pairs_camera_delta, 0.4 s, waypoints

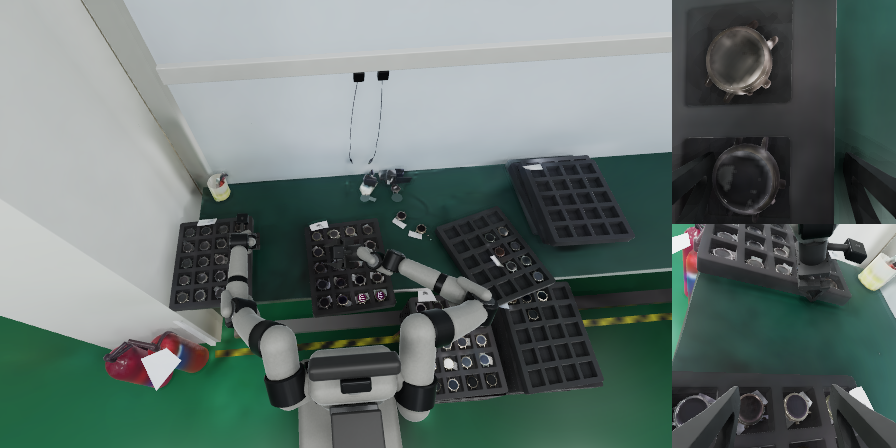R -30 109 1255, -86 9 49, -3 -99 13, 57. L -376 71 1461, -15 3 99, 99 -2 15, 81. Camera 1316, -1 -49 -87

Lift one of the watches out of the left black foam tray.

R: position x=+0 y=+0 z=+0 rotation rx=+0.1 ry=-0.1 rz=+0.0 grip=+1 | L: position x=+6 y=+1 z=-1 rotation rx=-3.0 ry=+7.4 rz=-4.1 grip=-1
